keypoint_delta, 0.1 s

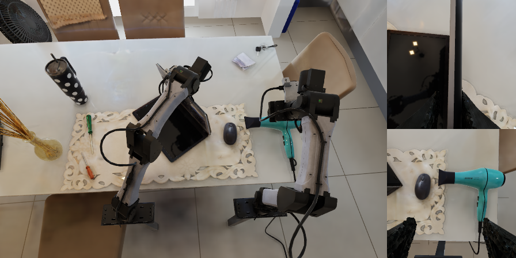R 313 682 415, -2 89 45, 100 0 6, 78. L -48 779 577, -24 83 50, 76 -16 63, 25. Camera 996, 1 89 45, 100 -1 0

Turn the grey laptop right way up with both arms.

R500500500517500501482500499 L500499500482504485520496517
